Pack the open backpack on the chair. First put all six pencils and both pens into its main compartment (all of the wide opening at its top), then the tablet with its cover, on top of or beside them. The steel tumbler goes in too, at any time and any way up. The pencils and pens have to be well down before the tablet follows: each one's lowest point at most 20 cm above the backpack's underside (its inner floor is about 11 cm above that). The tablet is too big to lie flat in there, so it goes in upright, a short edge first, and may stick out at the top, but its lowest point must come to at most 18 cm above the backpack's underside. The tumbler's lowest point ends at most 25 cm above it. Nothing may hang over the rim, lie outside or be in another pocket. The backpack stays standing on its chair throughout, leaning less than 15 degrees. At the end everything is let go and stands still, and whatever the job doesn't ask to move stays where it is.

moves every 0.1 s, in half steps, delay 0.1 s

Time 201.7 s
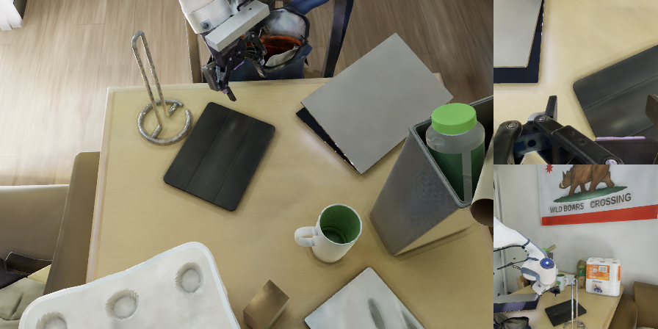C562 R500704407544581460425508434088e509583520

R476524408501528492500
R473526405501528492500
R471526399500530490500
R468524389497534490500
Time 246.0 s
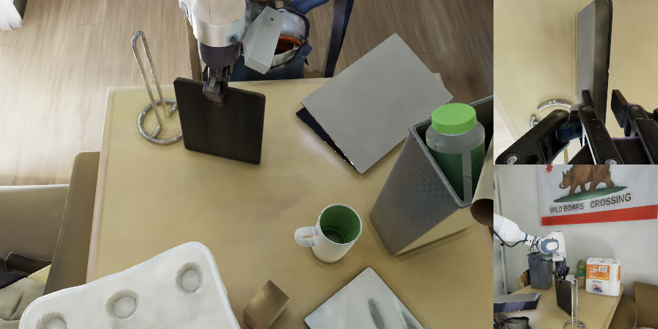C562 R484684388497600491475490404024e514595508

R501500504500500500478
R501500504500500500487
R501500504500500500486
R501500502500500500486
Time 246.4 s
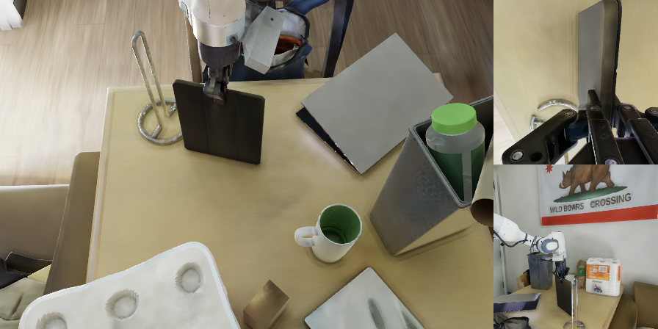C562 R484684388497600491475490404013e514595508

R501500502
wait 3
R501478502
R500456500
R506436516
R511418532500498500490
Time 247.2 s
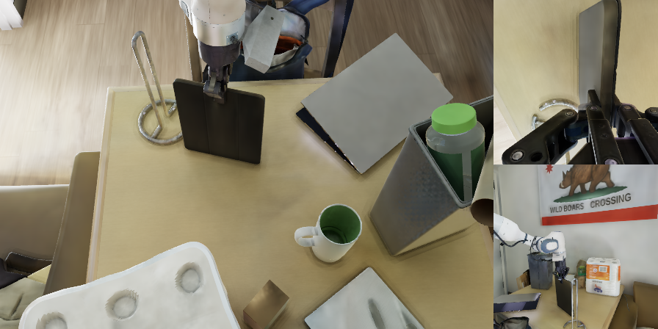C562 R484683389497600491475491404013e514594509

R519412554499496498490
R527414574499494498490
R530422587499494498490
R529428595499492498490
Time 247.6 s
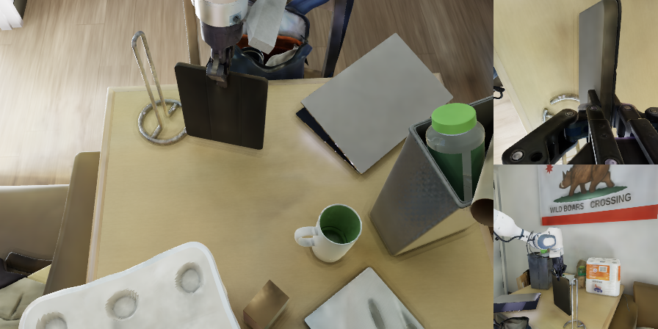C562 R485678394497600493476492403013e515589513

R527432595497492500490
R523434590496494501490
R522434589494494499490
R522434586494494499490
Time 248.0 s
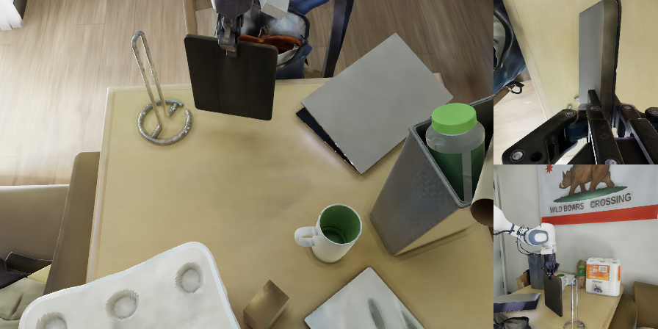C562 R491671411498600497481497402013e516577527

R520434584493494501490
R519432583493496501490
R519432580492496499490
R521432579492496499490
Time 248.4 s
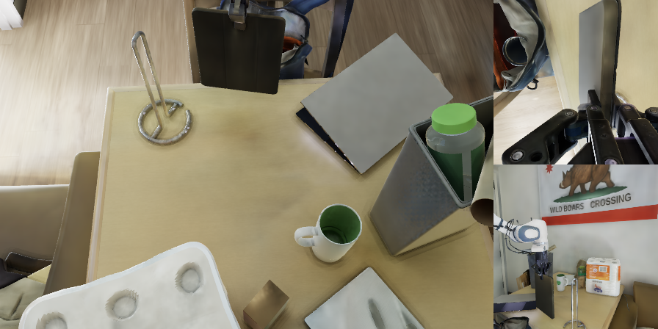C562 R495667425498600499485499401013e514570539

R521432579492496499490
R521432579493496498490
R521432579493496498490
R522434580495496497490
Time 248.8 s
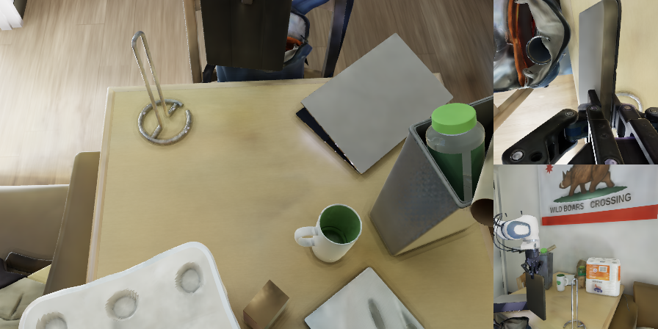C562 R498662438498600499488499401013e511564553

R523436585495496497490
R524440582495496497490
R522446583495496497490
R522452580496496498490
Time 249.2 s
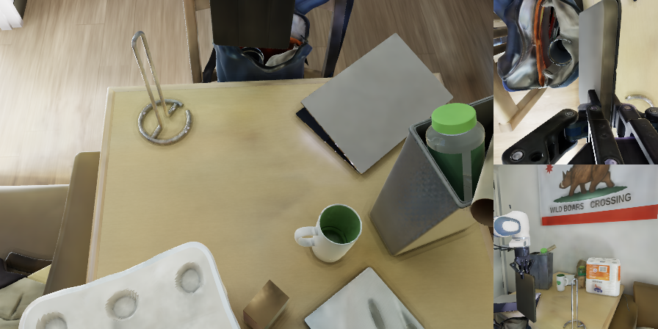C562 R502659451498600500492500400013e507562567

R519456573
R512458549496500498490
R508460538495500497490
R505460527
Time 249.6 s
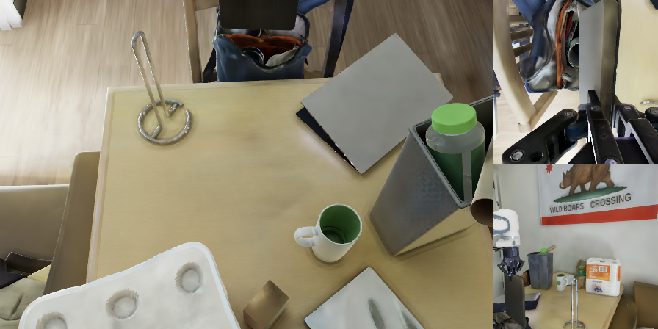C562 R505658463498600502495502400013e504562578

R502462522496500498490
R500462518
R500462513
R498460507
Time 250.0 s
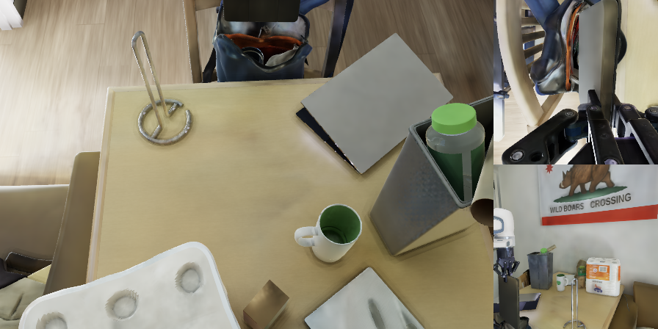C562 R507658470499600502497502400013e503563584

R495460504494502499490
R494460502
R494460502
R493460498496502498490
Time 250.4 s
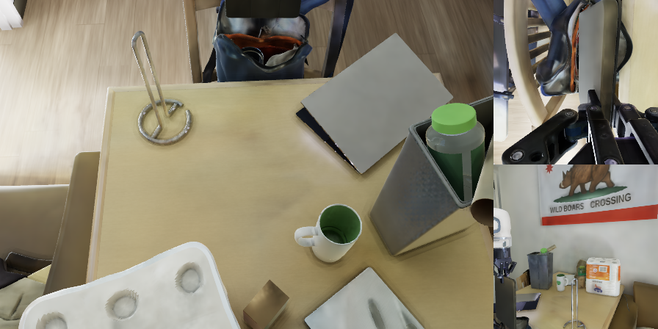C562 R508658473499600503499503400013e502563587

R491460492496504498490
R489458486494504499490
R490458482493504498490
R489460481494504499490
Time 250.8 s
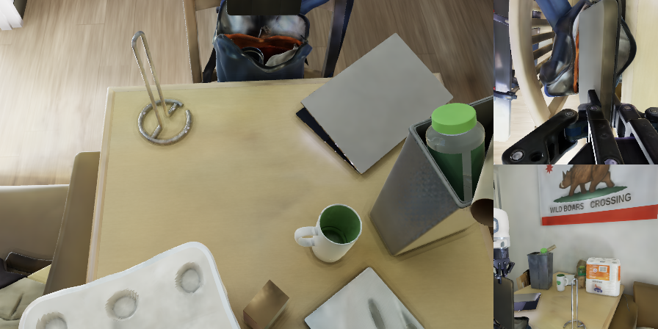C562 R509658475499600503499503400013e501564589

R489460481494504499490
R489462481496504498490
R492470484
R495482488
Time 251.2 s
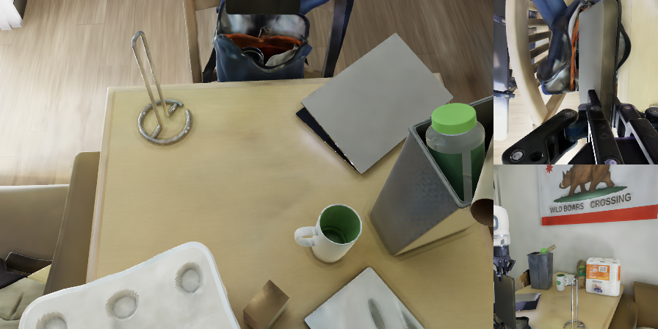C562 R508654474499600500498500400013e501564590

R501494494
R503504497
R504508499
R506508498
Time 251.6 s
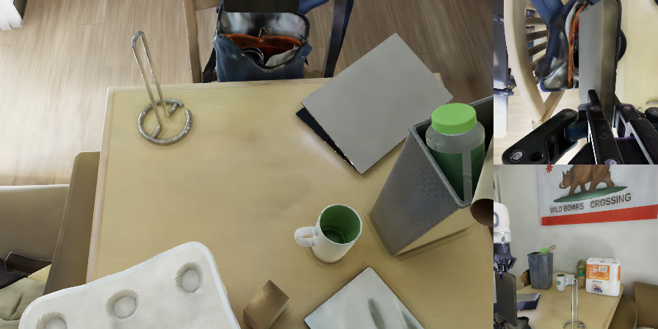C562 R507652473499600500497500400013e501564590

R506506498
R505504496
R505502496
R505500496
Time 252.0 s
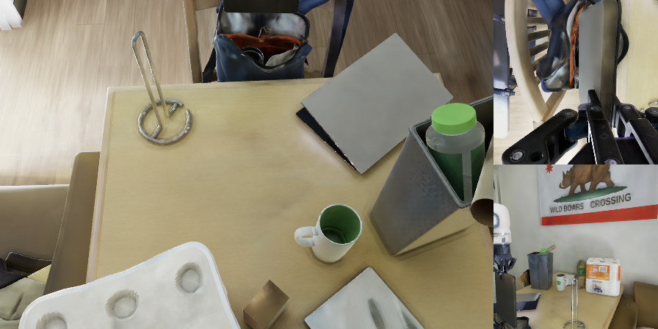C562 R507653473499600501497501400013e501564590

R503498497
R503498497
hold
hold
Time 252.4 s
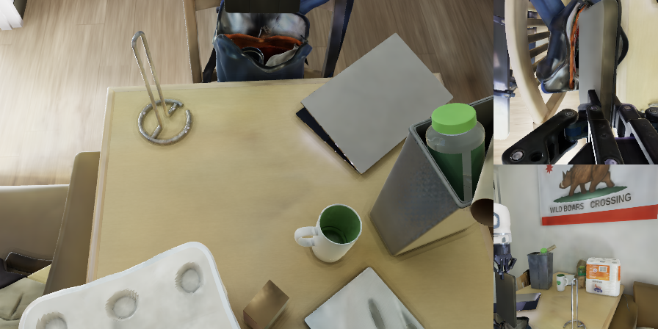C562 R508653473500600501497501400013e501564589

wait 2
R499520508497500500490
R498538520
R496556529494500499490
R493568539493500501490
R491580536493500501490
R489586530494500502490
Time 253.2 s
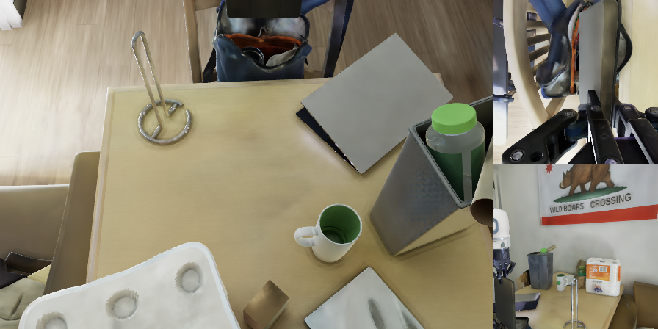C562 R508660474501600500497501400013e502564590

R488594523494500502490
R486598517
R483604511
R484606508
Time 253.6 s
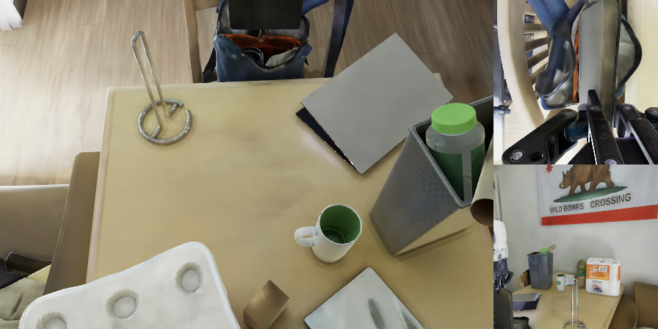C562 R509671477502600499496499400013e502564590

R482608507
R482608507498496504490
R484582508
R484582508
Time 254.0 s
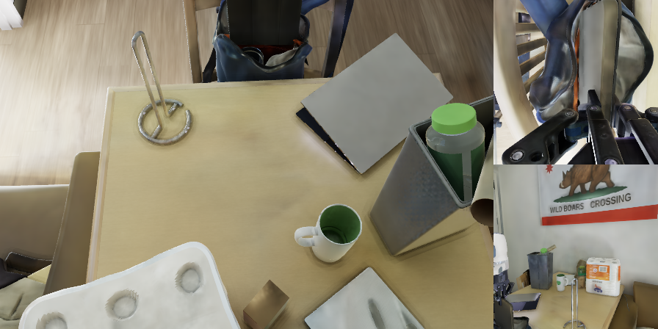C562 R509685477501600498495498400013e504562582

R486584509
R489580509
R492590512
R495596512
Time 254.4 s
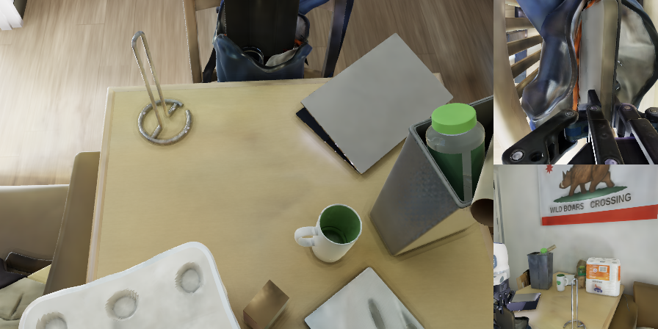C562 R507698476500600498496498400013e506562571

R497588513
R497592513
R499590511
R500584513
